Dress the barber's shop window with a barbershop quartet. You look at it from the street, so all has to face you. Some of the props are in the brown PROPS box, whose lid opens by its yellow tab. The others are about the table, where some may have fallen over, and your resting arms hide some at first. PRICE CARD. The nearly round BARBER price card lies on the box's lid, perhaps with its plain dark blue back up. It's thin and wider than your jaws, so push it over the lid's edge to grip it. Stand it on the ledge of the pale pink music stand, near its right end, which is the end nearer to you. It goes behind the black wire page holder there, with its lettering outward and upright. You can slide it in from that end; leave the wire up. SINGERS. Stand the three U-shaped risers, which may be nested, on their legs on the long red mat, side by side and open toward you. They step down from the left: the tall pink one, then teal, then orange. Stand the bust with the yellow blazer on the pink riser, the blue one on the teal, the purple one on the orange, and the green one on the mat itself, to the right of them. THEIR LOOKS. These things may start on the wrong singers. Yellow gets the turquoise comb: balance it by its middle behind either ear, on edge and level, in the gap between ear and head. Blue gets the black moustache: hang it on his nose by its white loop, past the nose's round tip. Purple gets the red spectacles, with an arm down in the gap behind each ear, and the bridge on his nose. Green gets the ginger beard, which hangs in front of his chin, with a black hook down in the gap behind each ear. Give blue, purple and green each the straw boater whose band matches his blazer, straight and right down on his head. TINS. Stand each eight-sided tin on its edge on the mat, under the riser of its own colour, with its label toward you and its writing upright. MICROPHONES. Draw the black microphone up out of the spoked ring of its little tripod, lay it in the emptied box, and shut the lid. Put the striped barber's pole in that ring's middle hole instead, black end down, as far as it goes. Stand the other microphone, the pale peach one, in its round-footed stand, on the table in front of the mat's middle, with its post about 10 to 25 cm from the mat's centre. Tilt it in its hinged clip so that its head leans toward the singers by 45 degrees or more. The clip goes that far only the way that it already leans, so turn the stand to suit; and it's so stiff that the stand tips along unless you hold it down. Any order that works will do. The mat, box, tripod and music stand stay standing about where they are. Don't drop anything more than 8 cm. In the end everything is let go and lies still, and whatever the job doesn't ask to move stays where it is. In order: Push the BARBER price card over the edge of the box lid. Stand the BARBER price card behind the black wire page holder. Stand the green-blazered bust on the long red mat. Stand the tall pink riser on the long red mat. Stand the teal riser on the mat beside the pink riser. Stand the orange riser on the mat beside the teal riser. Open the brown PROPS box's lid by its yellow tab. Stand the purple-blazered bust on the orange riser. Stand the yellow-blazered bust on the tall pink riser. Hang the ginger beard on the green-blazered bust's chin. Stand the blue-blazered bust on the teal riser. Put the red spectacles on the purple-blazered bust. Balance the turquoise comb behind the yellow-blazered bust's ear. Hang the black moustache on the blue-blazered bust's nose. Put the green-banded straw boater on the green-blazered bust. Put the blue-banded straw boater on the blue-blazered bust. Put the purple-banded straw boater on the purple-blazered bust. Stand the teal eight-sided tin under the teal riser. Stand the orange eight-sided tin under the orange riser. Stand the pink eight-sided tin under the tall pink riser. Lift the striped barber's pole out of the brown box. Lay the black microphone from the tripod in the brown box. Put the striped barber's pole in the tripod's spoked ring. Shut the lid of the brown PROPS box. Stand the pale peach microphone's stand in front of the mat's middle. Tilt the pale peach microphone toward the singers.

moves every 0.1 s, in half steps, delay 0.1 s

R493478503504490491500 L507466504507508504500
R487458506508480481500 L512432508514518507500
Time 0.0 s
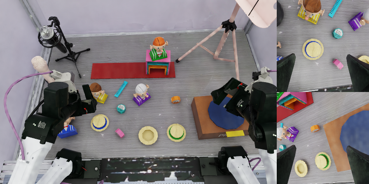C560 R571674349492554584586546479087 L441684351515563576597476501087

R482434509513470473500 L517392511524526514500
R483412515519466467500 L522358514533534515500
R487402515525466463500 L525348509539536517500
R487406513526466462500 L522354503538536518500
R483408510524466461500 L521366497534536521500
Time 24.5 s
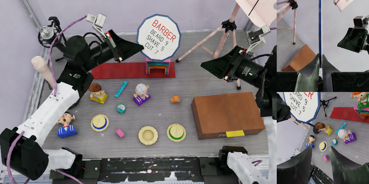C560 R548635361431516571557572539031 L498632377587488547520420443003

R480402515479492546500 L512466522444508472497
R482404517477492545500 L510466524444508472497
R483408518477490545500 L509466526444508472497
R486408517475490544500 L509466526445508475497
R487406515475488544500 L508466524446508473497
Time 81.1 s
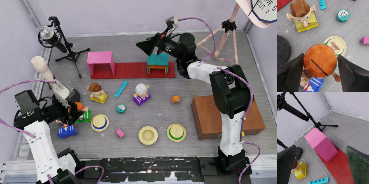C560 R502677422415490552544542579086 L432695352557551565575500434056

R536566490533454462500
R536586490530456462500
R534592492530458462500
R534590492529460464500
R530580491529464467500
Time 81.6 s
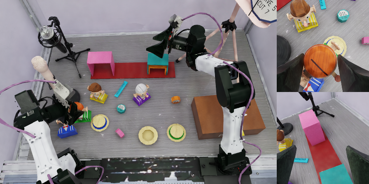C560 R509684424406497533532518593086 L432695352557551565575500434056

R522568488522470474500
R518566488517474478500
R513564487512478482500
R514562490509480482500
R514558490506484484500
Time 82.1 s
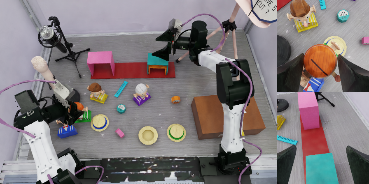C560 R513690425402506520520497598086 L432695352557551565575500434056

R512550489503486488500
R512548486502486489500
R510548485499486490500
R511548488499486490500
R509544487498488492500
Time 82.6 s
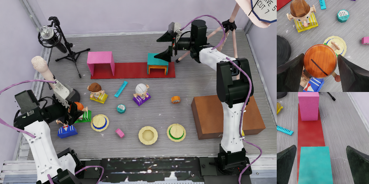C560 R514694425402511515514487598086 L432695352557551565575500434056

R508540484494490494500
R505534482492492497500
R504528483489492498500
R503526485490494501500
R503524485488494499500
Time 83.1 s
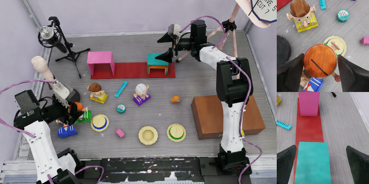C560 R515697425402514513511484598086 L432695352557551565575500434056

R503524485490494501500
R502520487490496501500
R499512490494498501500
R499504494
R501502496
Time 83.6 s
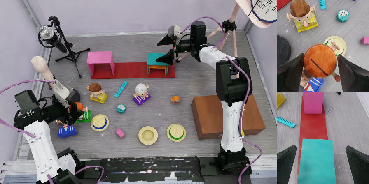C560 R516699424402514511509487599086 L432695352557551565575500434056

R499502497
R499502497
hold
hold
R499494502
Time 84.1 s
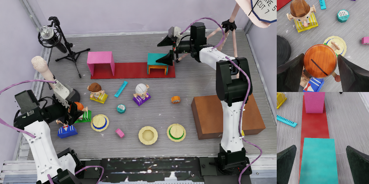C560 R516700423402515510509489599086 L432695352557551565575500434056

R499494502
R499494502
R500496500
R500496500
hold
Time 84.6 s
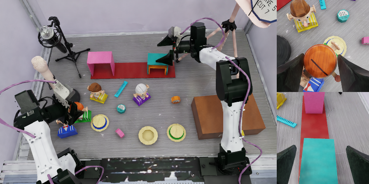C560 R516700423402514511509489599086 L432695352557551565575500434056

R500496500
R500496500
R502496501
R500496500
R500496500
R497516501495500497500
R494532501492498497500
R493544500488498497500
R495542504491500496500
R495550504488500497500
R495548504489500495500
R495548504491500496500
